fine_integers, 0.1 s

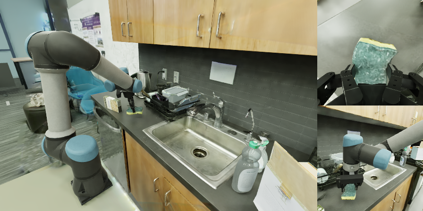R 448 289 203, 20 -6 -98, 52 86 5, 56. Camera -130 -598 695, 62 67 -41, 73 -68 0
44839,28859,20332,7917,28239,-114,5563

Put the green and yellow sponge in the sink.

42875,23150,24615,8880,27259,661,1542
